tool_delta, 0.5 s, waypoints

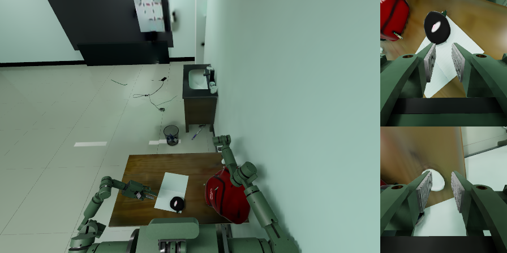R 260 1144 746, 6 96 27, 22 -27 94, 29. L -281 1114 392, 64 77 2, -65 56 -52, 24. Camera 1267, -2 72 69, 100 2 0

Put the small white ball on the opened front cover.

R484502502501490393537 L500500500500500500502
